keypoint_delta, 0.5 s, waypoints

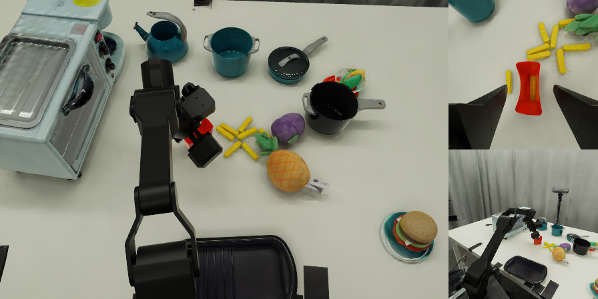R -68 689 437, 27 87 40, 63 16 -76, 63. Camera 769, 0 87 49, 100 0 0

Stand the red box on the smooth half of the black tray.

R503534509496499504502500498
